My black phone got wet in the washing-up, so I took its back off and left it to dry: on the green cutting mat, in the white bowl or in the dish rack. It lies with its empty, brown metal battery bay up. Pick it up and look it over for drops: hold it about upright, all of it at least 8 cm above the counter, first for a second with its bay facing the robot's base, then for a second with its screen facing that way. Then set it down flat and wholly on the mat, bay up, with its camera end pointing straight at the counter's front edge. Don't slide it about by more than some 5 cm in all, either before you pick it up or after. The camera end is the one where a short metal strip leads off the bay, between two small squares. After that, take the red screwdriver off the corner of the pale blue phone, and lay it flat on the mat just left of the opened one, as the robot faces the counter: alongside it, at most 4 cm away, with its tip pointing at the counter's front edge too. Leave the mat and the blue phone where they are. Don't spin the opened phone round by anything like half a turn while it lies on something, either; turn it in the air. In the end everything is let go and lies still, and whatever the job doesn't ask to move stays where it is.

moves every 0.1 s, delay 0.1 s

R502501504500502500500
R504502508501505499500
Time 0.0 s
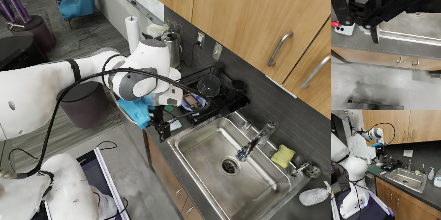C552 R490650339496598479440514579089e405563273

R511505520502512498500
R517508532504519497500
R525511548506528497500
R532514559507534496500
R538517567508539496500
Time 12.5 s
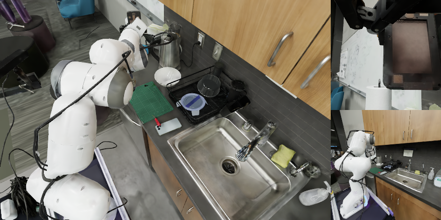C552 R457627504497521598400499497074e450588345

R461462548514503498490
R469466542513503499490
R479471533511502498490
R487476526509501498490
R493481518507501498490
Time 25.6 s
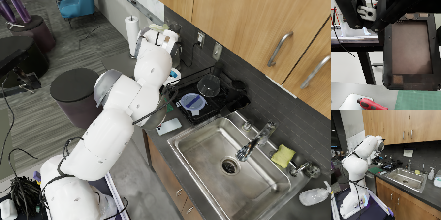C552 R474685418465580452568486428074e475599339

R492543539526509475490
R492546536526509476490
R492548534526510477490
R494550529521509481490
R496552525517508485490
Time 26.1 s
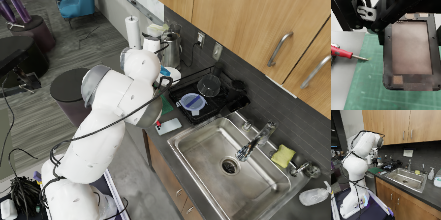C552 R473702435488598484559494420074e472590335

R498547520510506491490
R497542519506505495490
R496532517504505499490
R496525516503505500490
R495519515502505501490
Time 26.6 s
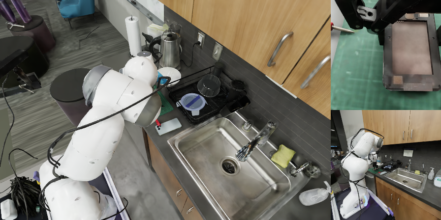C552 R474720439501600498556497417074e471593338

R495515515502504501490
R494513516501504500490
R493513516501504500490
R493512516501504500490
R493511515502504501490
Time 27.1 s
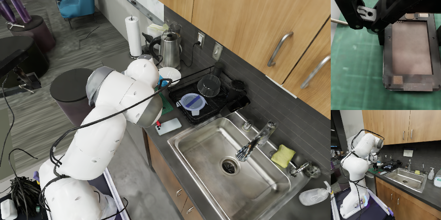C552 R475724439501600498556497417074e472595339

R493509515502504501490
R494507514502504501490
R494506514501504501490
R494505514501504501490
R494505514501504501490
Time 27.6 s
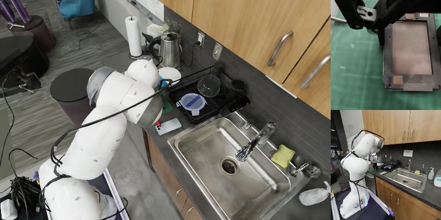C552 R475725439501600498556498417074e472596340

R493505512501504501490
R494504509
R500500500500500500490
hold
hold
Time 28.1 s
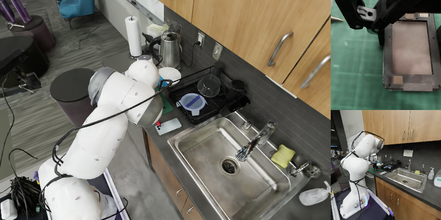C552 R474725441501600499554498416074e472597341

hold
R501500499500500500516
R501500499500500500516
R501500499500500500516
R501500499500500500510
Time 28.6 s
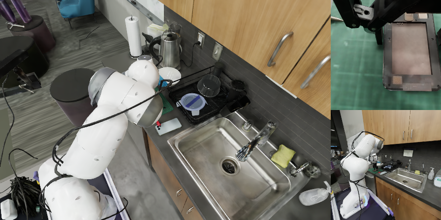C552 R474725441501600499554498416084e472597341

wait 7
R500495499
R500490499
R501475496500503500500
R501462493500506500500
R502454486500519501500
R501452477498531501500
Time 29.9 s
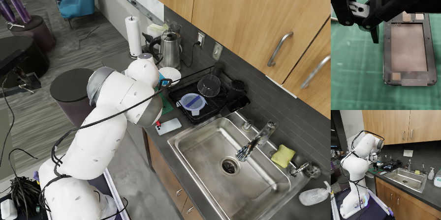C552 R476721443501600501552500414090e472595339

R502457466497542501500
R502462459497548501500
R503470453497552501500
R506475450497554501500
R507481449497554500460
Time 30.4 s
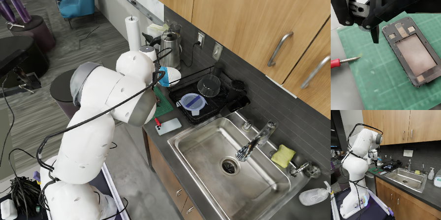C552 R479708435500600500501500400090e467584332

R508485450499554500460
R507489450499555500463
R507491450500555500473
R507493451500554500482
R507494452500552499492
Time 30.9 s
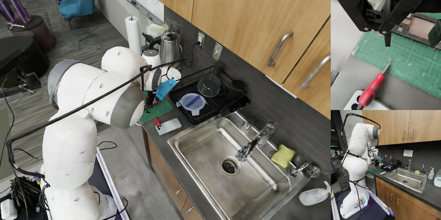C552 R484705421499600499438498422054e461575324

R508496450500544499500
R508498447500537499500
R507503450500525500500
R506507454500515500500
R502508466500508500500
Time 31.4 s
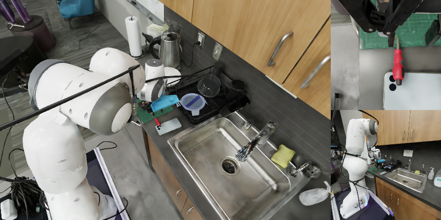C552 R489706405499600499409499458049e456570317

R499509478500505500500
R496504487501504500500
R495501493
R496498495
R497497495
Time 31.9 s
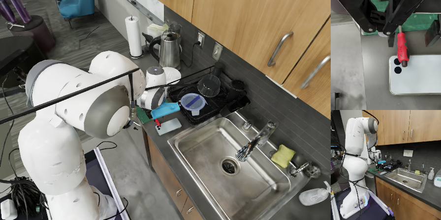C552 R490709399499600500408499461049e455569316

R497497495
R497497495
R497497495
R497497496
R498498498
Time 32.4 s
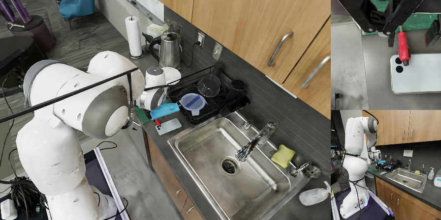C552 R489709399500600500407500463049e455568315

hold
hold
hold
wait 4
R500505501
R501510502500499501500
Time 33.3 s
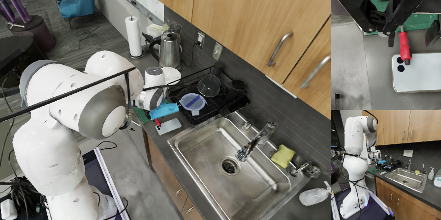C552 R489708398500600500407500463049e454568315

R501518502
R501524502499498501500
R502526502
R504523501
R505520502
R506517503
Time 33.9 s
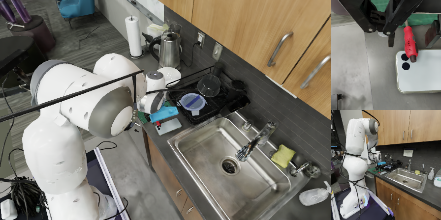C552 R488714397498600500407498463049e457570317

R506515504
R506515504
R505513504
R505513505
R505513505
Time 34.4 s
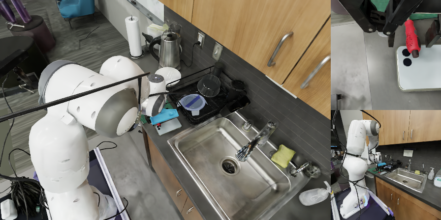C552 R488717397497600500407498463049e460572318

R505511505
R505509505
R505507505
R506506505
R504505505
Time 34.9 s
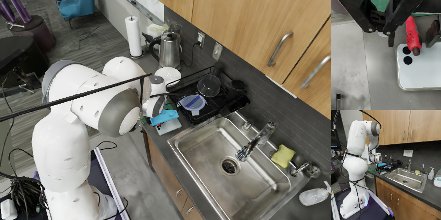C552 R488719397498600500407498462049e461573319

R503504504
R501503502
hold
hold
R500498499
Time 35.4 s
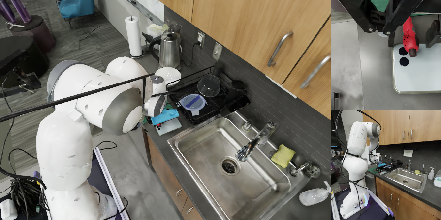C552 R489721399499600499408499462049e462574321

R500498498
R500498498
R500498498
R500498498
R500498498
R500498498
R500498498
R500498498
R500498498
R500498498
R500498498
R499499498
R499499498
R499500498
R499500498
R499500498
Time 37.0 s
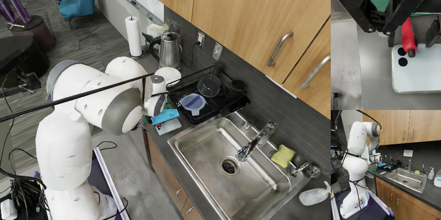C552 R489720399499600499408499462050e461574321

hold
hold
hold
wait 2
R500500501501500500460
R500500501501500500460
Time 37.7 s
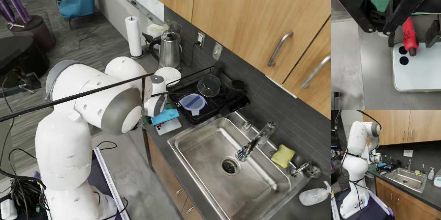C552 R489720398499600499408499462048e461574321

R499500501501500500460
R499500501501500500463
R499500501501500500473
R499500502501500500480
R499500502501500500480
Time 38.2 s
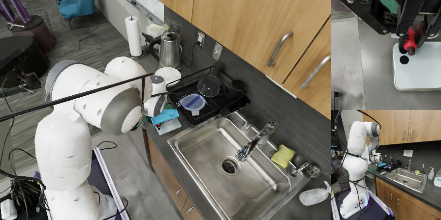C552 R489720398499600499408499462021e461573320

R500500502501500500480
hold
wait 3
R499495501
R499490501
R498475506500498501490
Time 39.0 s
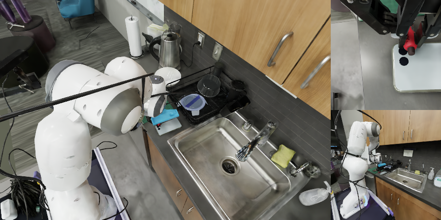C552 R489720398499600500408499462021e461573320

R497462510499496501490
R493456520499484501490
R490454531499472501490
R487463541500460502490
R486473547500452503490
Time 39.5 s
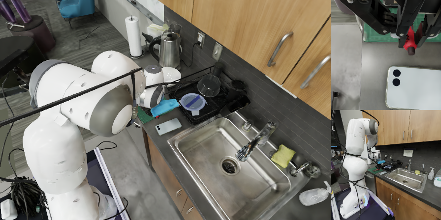C552 R486708406499600502415501447021e457570317

R486485550500448504490
R487494553500446505490
R488502557499446506490
R489508559499445506490
R490512561498445506490
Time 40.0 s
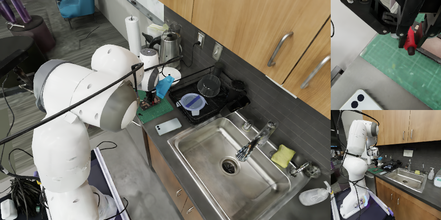C552 R479699422496600503465501406021e459573321

R490515562498445506490
R489518563497445506490
R487521564497446506490
R486530565496457505490
R485538565496468504490
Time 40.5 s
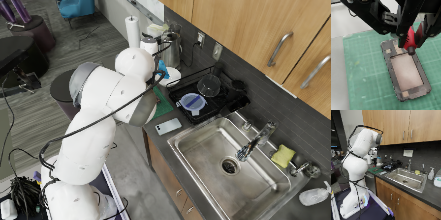C552 R473700441492600498532501405021e468587333

R488545553496481503490
R492550540497490502490
R500545524497495501490
R505537513496497500490
R508525507497497499490
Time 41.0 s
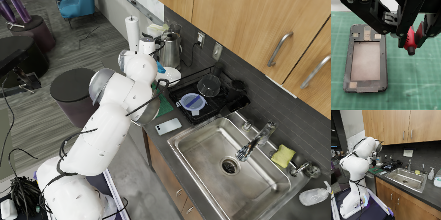C552 R467712457488599496550502413021e470603347

R508516504497498498490
R506512502497498497490
R505510501497497497490
R505511501496497497490
R505511500496498498490
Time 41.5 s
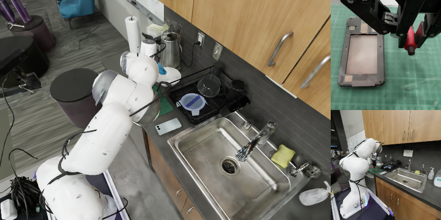C552 R468714458488599496550502414021e470607348

R504511501497498498490
R502508502
R502505501
hold
hold
